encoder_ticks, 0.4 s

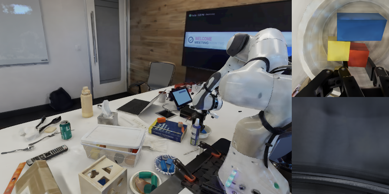R joints -69 58 19 -108 -26 159 -94, 407 -405 31, 7 10 -99, -86 51 -1, 33. Camera -93 563 667, 69 -64 -35, -67 -74 4
1267,2705,2260,824,1750,3860,983,33

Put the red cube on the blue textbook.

1260,2685,2266,806,1750,3858,986,0
